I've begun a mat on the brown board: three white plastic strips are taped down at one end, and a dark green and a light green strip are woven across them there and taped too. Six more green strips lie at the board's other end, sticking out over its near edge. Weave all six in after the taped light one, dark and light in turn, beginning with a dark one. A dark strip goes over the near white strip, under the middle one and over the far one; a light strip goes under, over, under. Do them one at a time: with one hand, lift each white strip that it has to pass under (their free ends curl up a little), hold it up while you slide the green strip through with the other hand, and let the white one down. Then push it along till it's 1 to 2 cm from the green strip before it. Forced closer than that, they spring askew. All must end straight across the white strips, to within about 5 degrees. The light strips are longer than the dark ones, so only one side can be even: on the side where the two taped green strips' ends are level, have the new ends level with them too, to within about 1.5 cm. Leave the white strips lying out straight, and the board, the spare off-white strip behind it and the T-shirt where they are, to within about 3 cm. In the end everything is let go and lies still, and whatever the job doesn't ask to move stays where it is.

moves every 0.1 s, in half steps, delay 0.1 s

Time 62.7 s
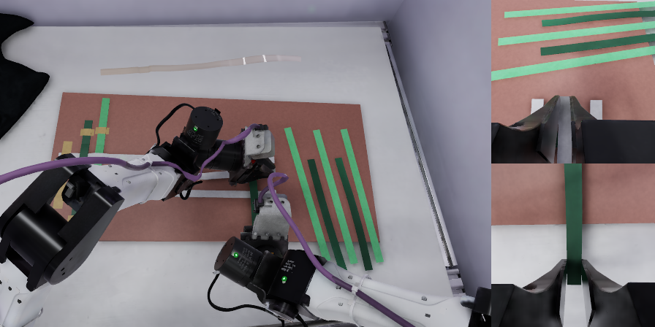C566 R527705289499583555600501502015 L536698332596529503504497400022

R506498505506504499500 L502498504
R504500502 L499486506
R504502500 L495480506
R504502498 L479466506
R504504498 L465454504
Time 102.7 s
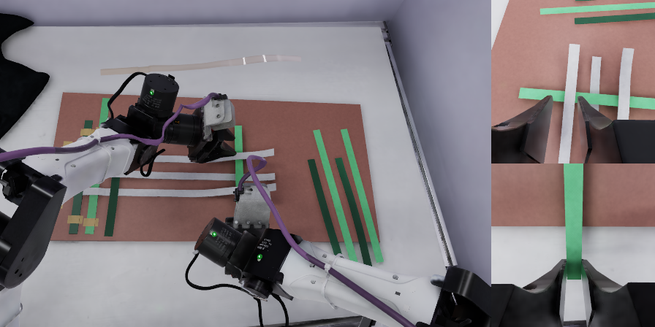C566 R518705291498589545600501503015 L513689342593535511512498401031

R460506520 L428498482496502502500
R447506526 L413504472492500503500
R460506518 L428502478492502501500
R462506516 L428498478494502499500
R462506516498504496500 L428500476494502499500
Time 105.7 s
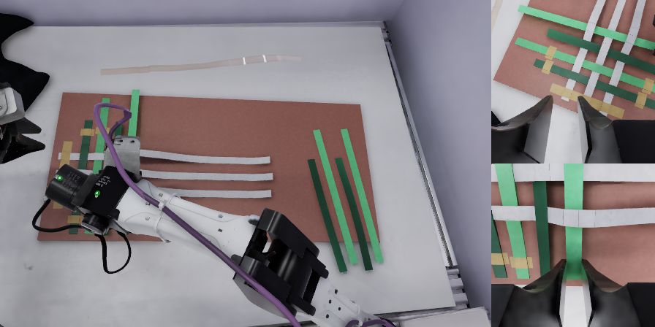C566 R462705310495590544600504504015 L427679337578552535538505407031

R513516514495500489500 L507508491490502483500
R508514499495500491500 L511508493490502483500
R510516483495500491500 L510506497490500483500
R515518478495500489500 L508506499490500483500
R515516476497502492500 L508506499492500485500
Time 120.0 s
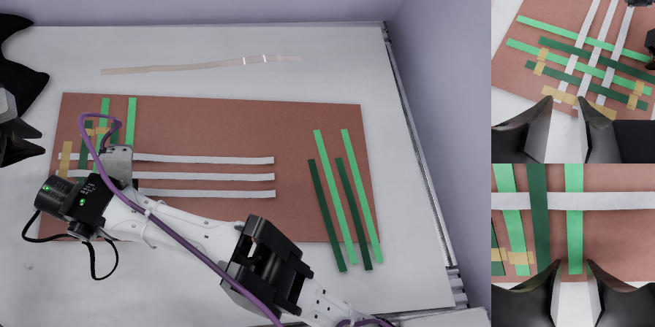C566 R461707306500591542600499503026 L428680335582547532537498407031

R496472485
R497460477 L514502500
R495450471 L526502499500502500500
R503448470 L556506500500506502500
R513452473502498504500 L578506503500508502500
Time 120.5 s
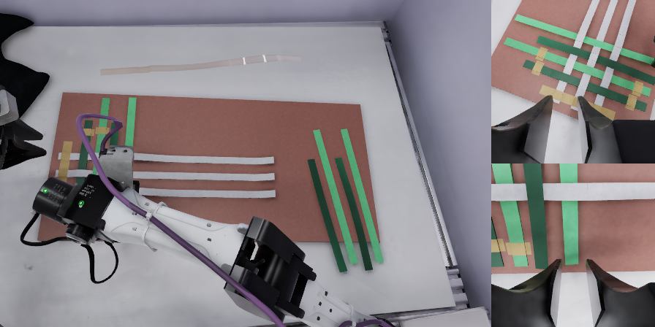C566 R462704304501591542600498503026 L429680335582547531537498407031

R516466482 L574508504500506502500
R532482486500498500500 L574510508500504502500
R540496488 L571512512502502504500
R550506488500496498500 L581514513502504504500
R533500496 L565510513
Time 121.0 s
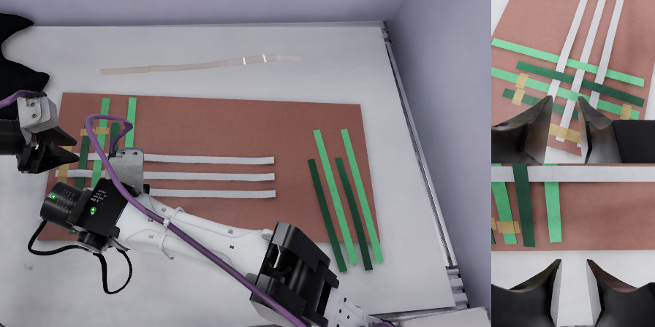C566 R469698300501591542600498503026 L445682333584547525530496405031

R532494500503494506500 L567506516502502502500
R538494502503492506500 L568508518504500502500
R560500501502492504500 L581512515504502504500
R542498505502494504500 L569508514
R542496505501492506500 L571504516504502502500
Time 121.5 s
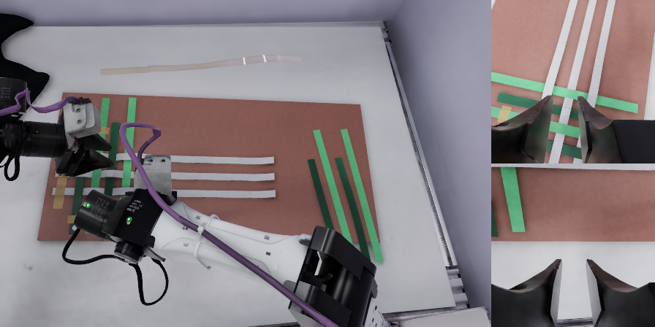C566 R481696297500591542600497505026 L460684332585548519524495403031

R546500499502490504500 L570506518504500502500
R569508494500490502500 L583512518504502502500
R551504498500492502500 L571514514
R546500499500490504500 L571518514502500502500
R549502498500490504500 L570526518500500504500
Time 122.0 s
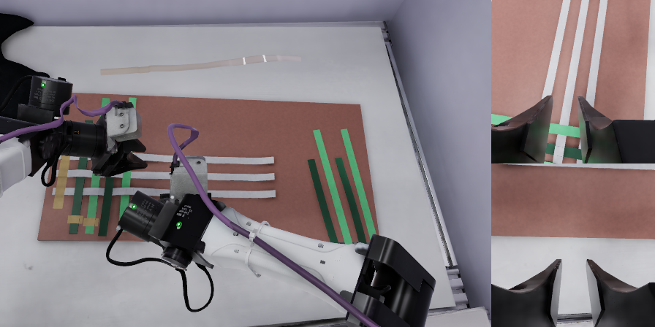C566 R495694297499590544600499506026 L475683331586548515518498402031

R571510492498488502500 L583532518498500504500
R555508494498490502500 L573532516
R551504496498490504500 L576522521500500502500
R549508494498488504500 L579512529504500500500
R570516490496488500500 L593510535506502501500
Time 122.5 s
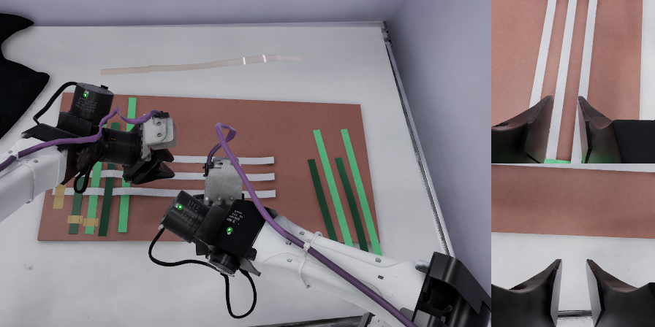C566 R508693296497589546600500508026 L487688329586550510515494401031

R553514492496488500500 L579508531508502501500
R551510494496488502500 L583508528508502501500
R553516492496486502500 L583508528506500501500
R572524488494486499500 L595508533506500499500
R553518492494488501500 L581508529506500499500
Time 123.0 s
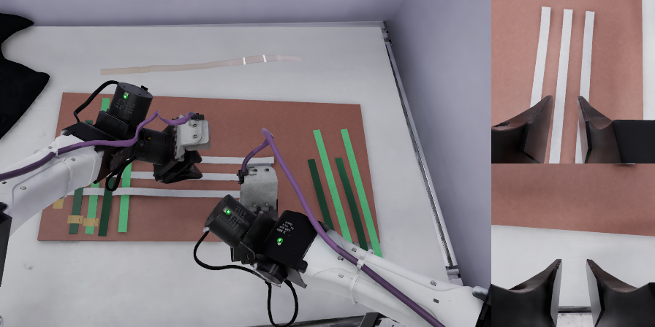C566 R523693294496589546599500511026 L501690330586551506510495401031

R549516494496486502500 L582512523506502499500
R551520494496486502500 L584512526506500499500
R570526488494486499500 L597512529508502499500
R553520492494486499500 L579512527506500499500
R549518492494484499500 L580516519
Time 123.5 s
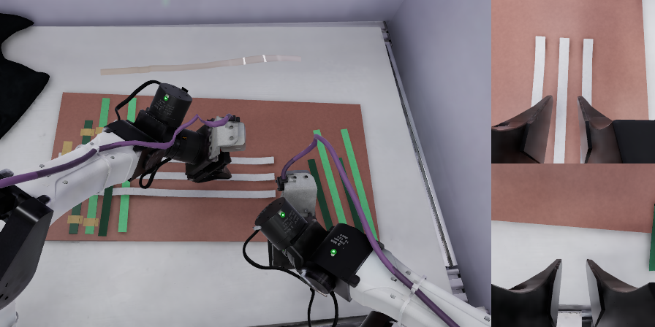C566 R539694293494588547599500511026 L515692330586552502505495400031

R553522490494482499500 L576518521506498499500
R570528486492482497500 L584520526506498499500
R578522487494482499500 L579528527506498499500
R572520486492478499500 L572532520506498499500
R562522483490476499500 L560530517506496499500
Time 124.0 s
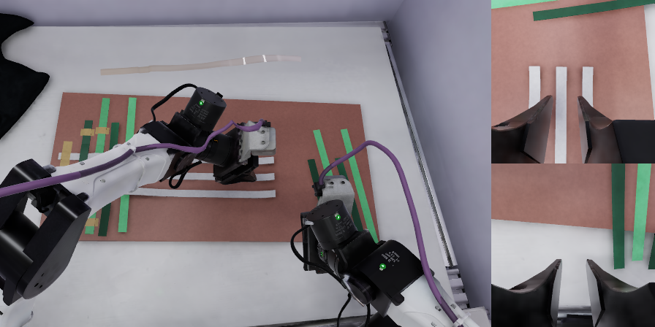C566 R554696292493587549599501511026 L528695330585553499502495400031

R550528482488476499500 L548528522506496497500
R536530484488474499500 L541522525509494495500
R528530485488476501500 L537520524509494495500
R515524490490476501500 L533516524509494495500
R507524493492478503500 L532514520509496495500
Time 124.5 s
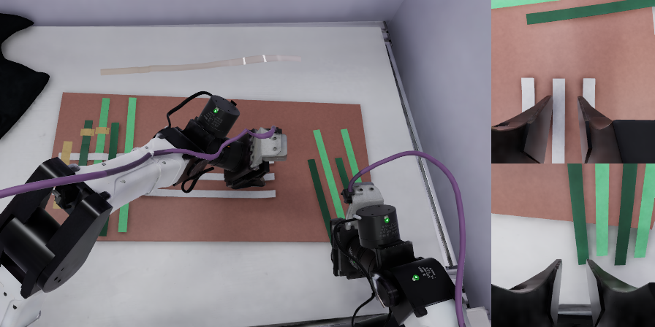C566 R567698290494588548599499514026 L532701330585553499502494400031

R499524494492480503500 L530512520509496495500
R496528496491482505500 L528512521509496495500
R496526500493486505500 L526514521507496495500
R494520503495488506500 L524514519506496497500
R487520507497488506500 L524512517506498497500
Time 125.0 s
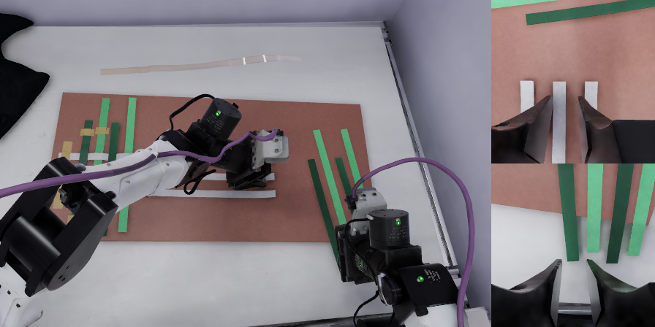C566 R570702288494589545598498518026 L533702330585553499502495400031

R485520510499488508500 L524510517506498497500
R485520510499490508500 L524510519507498495500
R485514510499490508500 L524508517507498495500
R484508512499490506500 L524508517507498495500
R484506512499492506500 L524504517507498495500
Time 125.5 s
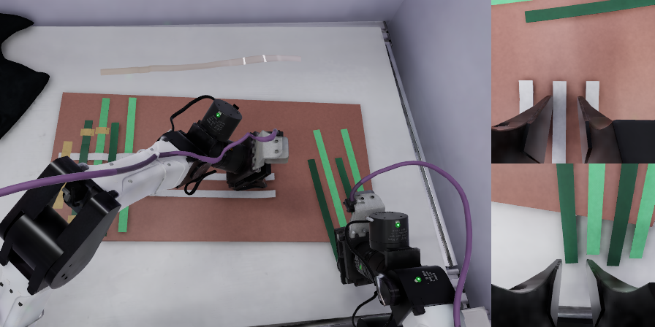C566 R571704288493589544598498519026 L533703331585553499503494400031

R485506510499492506500 L522504517506498497500
R485506508499492506500 L522506515506498497500
R487506509499494506500 L518504514506498497500
R489506505497494506500 L513502508504498498500
R494504501 L507498507
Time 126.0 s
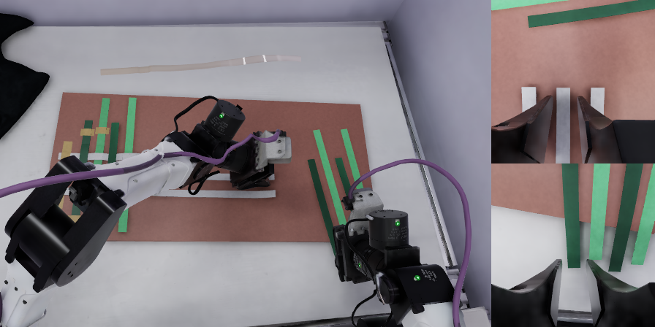C566 R569704289490589545598500521026 L535705332585552500503496400031

L503494506
L500498504
hold
hold
hold
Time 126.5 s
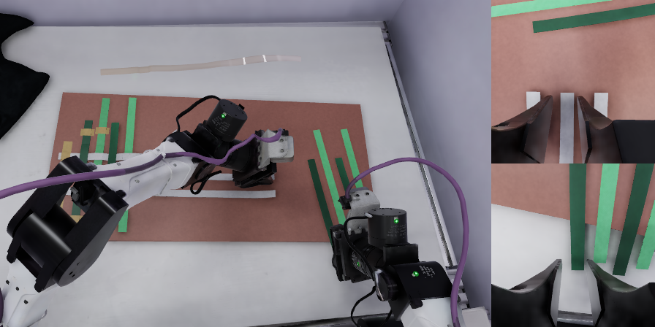C566 R568705289488589544597502523026 L536704333586552502503498400031

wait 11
R502506498
R504512498500496498500
R502512500
R502508502
R499502508
R497498510
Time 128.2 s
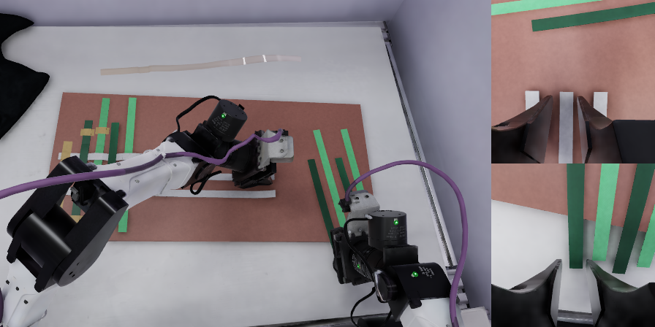C566 R569706288488590542597501524026 L536704333585552501503497400031

R497498510
R497498510
R499498508
R497500506
hold
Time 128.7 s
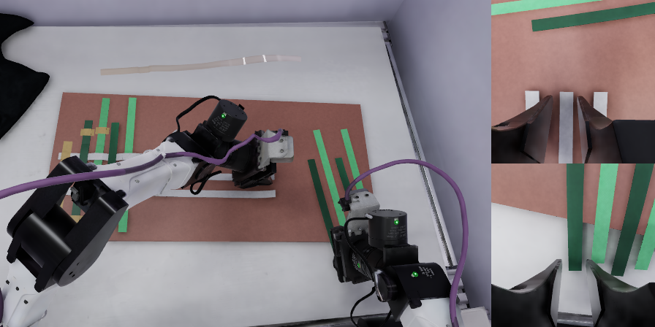C566 R569706289488589544597501524026 L536704333585552501503497400031

hold
hold
hold
hold
R500504498 L500500500500500498477
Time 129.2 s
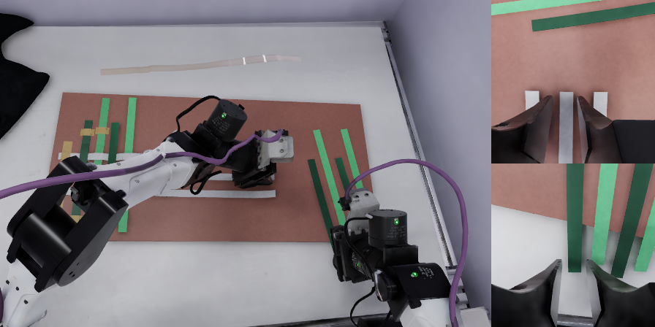C566 R569706290488589544597501524026 L536704333585552501503497400031

R500510498 L500500500500500498477
R498518498 L500500498500500498484
R498524498 L502500498500500500495
R498520502 L502500498500500500495
R500516504 L500500500500500500495
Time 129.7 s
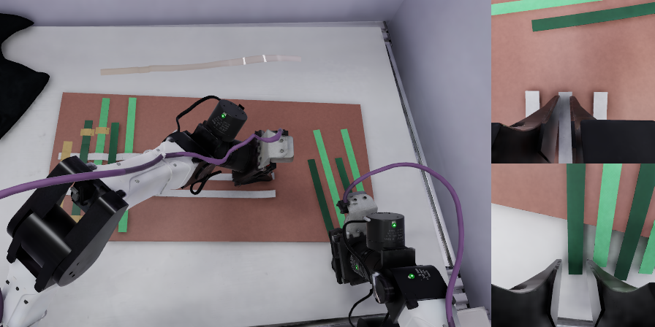C566 R569709289488589544597501525026 L536704333585552502503497400014

R499508506 L498494502501500492490
R499502506 L498490500502500486490
R498500504502500500483 L498478498501500474504
R500498504502500500483 L496464498502500466500
R500500504502502500488 L492450499503500460500
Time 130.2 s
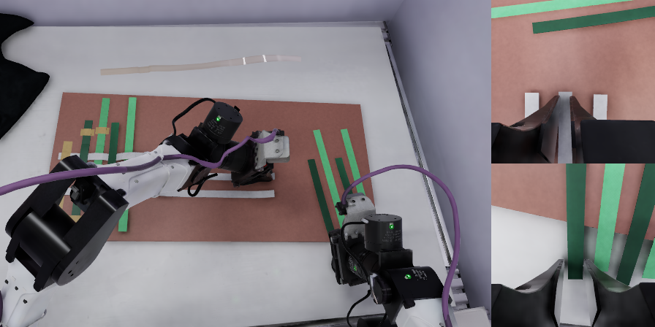C566 R569710289488589544597501525018 L536704333589546502504497400014

R498500502500502500494 L490438499501500456490
R500500500500500500494 L486424498502502452490
R500498500500500500494 L486412498500502448504
R500492500 L488414497501504454500
R500486500 L494414497505504458500
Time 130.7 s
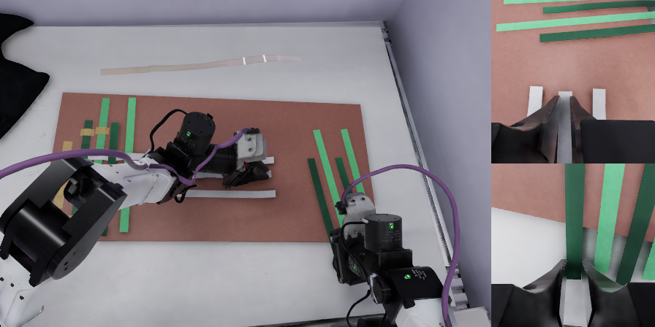C566 R569710289488589545597501525015 L533701333597525504505496400014

R502476500 L500428496506506468490
R502470498 L500448498504504480490
R502466500 L498466498503502488504
R502462502 L496480500
R502464504 L494486501
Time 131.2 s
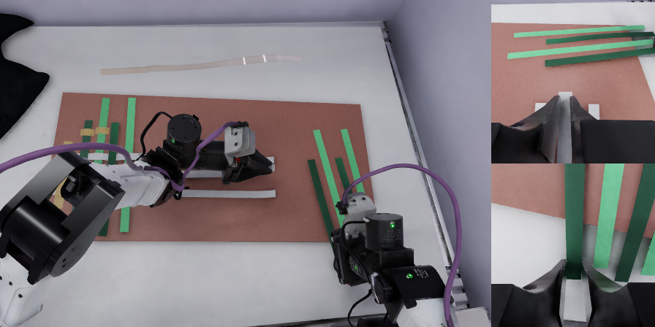C566 R569709289488589543597501525015 L533692332599510503503497400014

R502464504 L496488502500500498490
R502464504502500500504 L496488500
R502466504502500500490 L498490500500500498504
R502472504 L498490500
R502476504502500502504 L500488500
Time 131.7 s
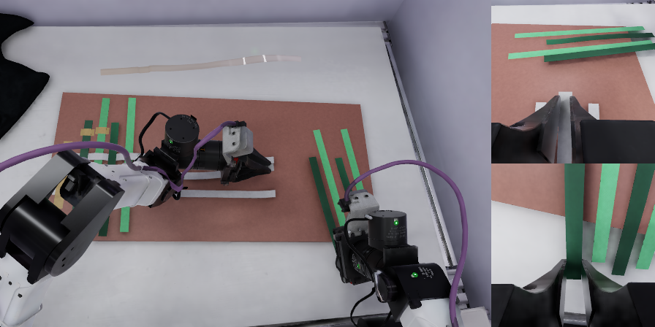C566 R569706289488589543597501525015 L533692333600509503503497400014

R500480504 L500490500502500500490
R499480506 L500490500
R499478506 L500492500502500500504
R499480506504498500490 L500492500
R502488504502498500504 L500494500
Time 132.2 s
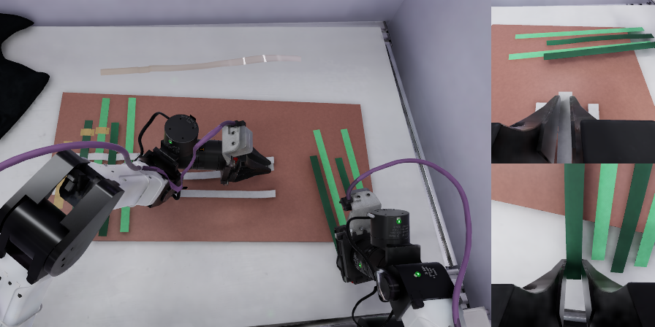C566 R569704289488589543597502524015 L533692333600509503503497400014

L500496500500500500490
hold
R500502498498500500490 L500502500500500500504
hold
R500500502500500500504 L500502500500500500490
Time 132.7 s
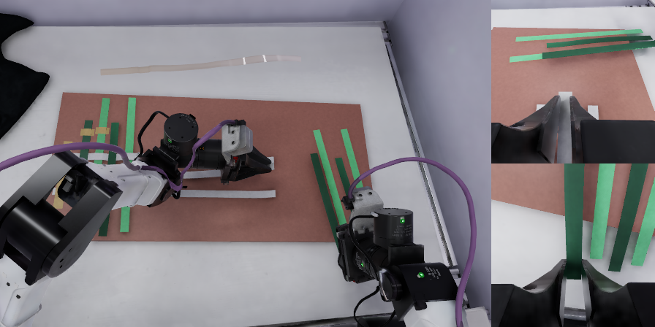C566 R569703289487589544597502525015 L533691332600508502503497400014

hold
L500502502500500500504
hold
hold
L500502500500500500490
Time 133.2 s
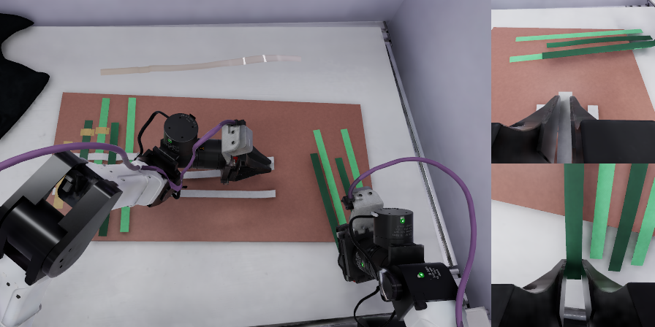C566 R569703289487589544597502525015 L533691332600508502503497400014

hold
L500502500500500500504
hold
R492500501502502500500
R484498502502504500500 L500502500500500500490
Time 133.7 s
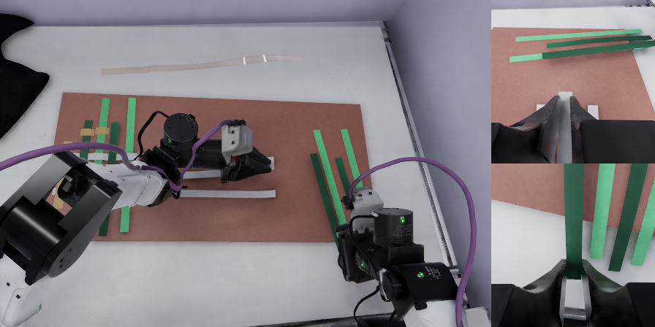C566 R569703289487589544597502525015 L533691332600508502503497400014

R466496502502510498500
R451494502502518498500 L500502500500500500504
R435492505504526498500
R431492508506536499500
R426492510508542499500 L500502500500500500490
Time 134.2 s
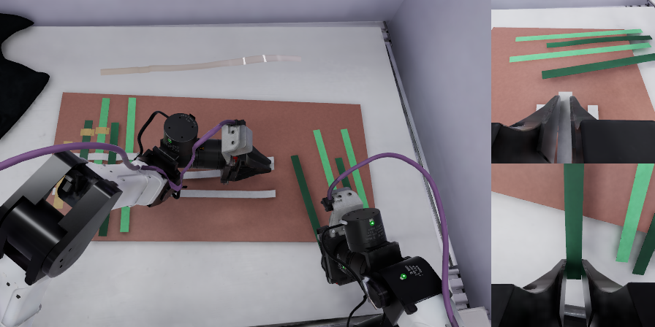C566 R559702288486590542596502528015 L533691332600508502503497400014

R424490513510546499500
R448490518512542501500 L500502500500500500504
R448492518512538501490
R444492518512534501490
R452492515510526499504 L500502502500500500490
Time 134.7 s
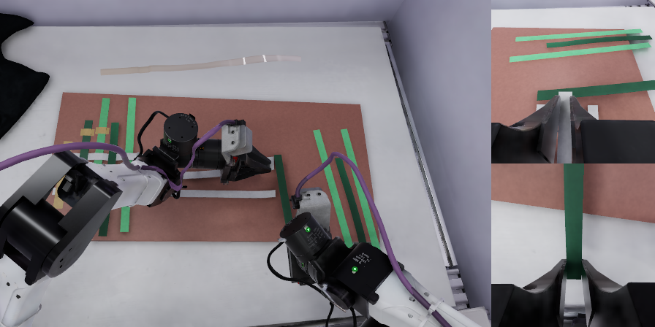C566 R544702287492590543599501516015 L533691332600508502502497400014

R444498512508520501500
R448504512508520501500 L502502500500500500504
R444512512506516499500 L502502502
R445520510502512498500 L502502500500500500490
R465518510504512498500 L504508500499500508490
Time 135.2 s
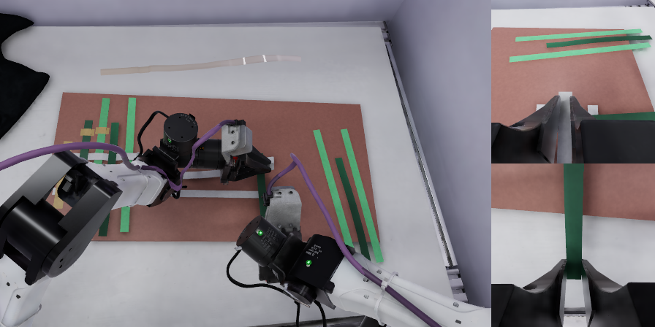C566 R531703287495591542599501511015 L533690332600508502502497400014

R479512510504512500490 L506516501498500514504
R491504509506510501490 L512530501499500526500
R499500508506508499504 L518534504498498536500
R503498506506506497500 L517530506500498538490
R506500505506506497500 L515524506502498534490
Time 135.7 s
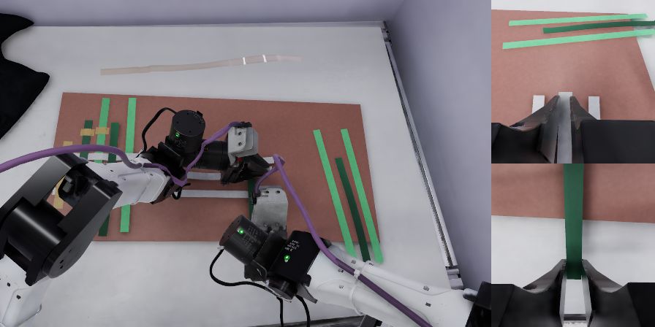C566 R527705288495591541600502508015 L533696332598519501502495400014

R507500505506504497500 L507512505503498525519
R509500505507504495500 L501504506504496517519
R509500505507504495500 L501496506503496510516
R510502503504504496500 L503486506506496505500
R508502501 L507478507506498501500
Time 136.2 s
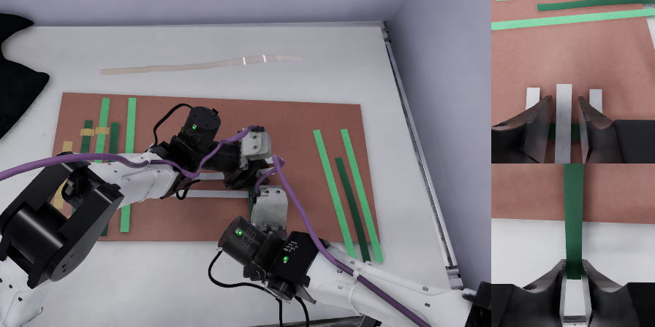C566 R526705289496590543600502507015 L534701332595532501503494400031

R508502501 L509474507508498501500
R508502501 L507474507506498499500
R508502499 L505476507
R506504497 L504480504
R505504494 L498482504
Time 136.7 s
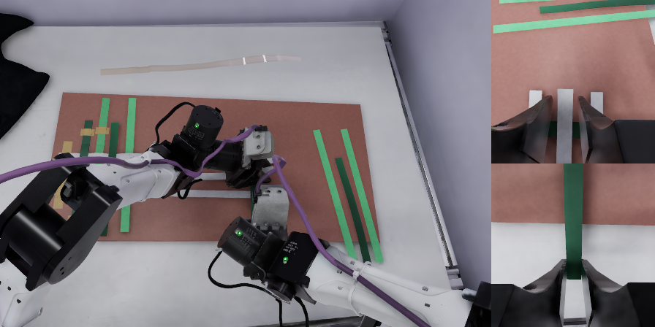C566 R527705289497590544600501505015 L534699333595533502504496400031

R505504494 L494484501
R505504494 L478478501
R503504494 L464472498
R503504494 L438470495498500502500
R502504496 L412478494496498504500
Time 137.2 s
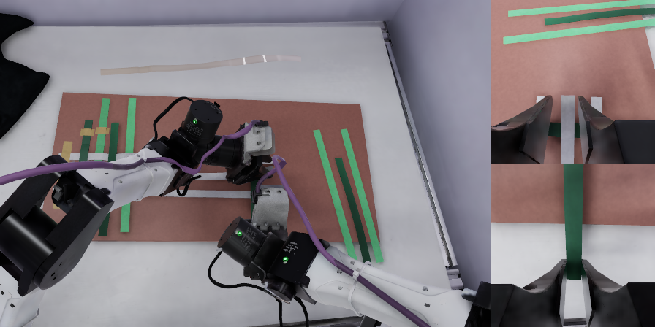C566 R527705289497590544600501505015 L534693333595531504504499400031

R502502496 L419498491493500505500
R494502499 L417510488491500507500
R483502504 L415520482489502507500
R477500507 L406526477487502509500
R458500515 L398520480489500507500
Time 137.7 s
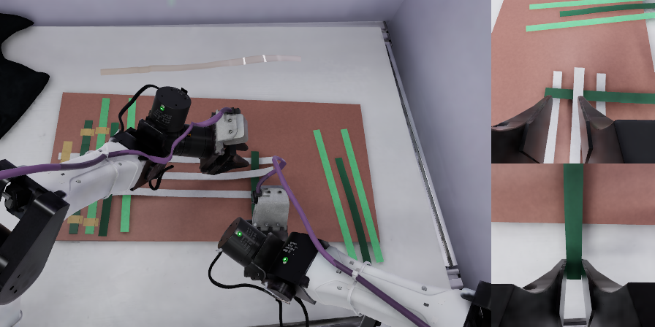C566 R528706289498590544600499505015 L519687335594533509509501400031

R435492525 L397514482489500505500
R416486531503498506500 L398516478489500505500
R431486524503498506500 L428522476489504505500
R433486524505500507500 L429524474487504505500
R428486528505500507500 L425526471487504505500
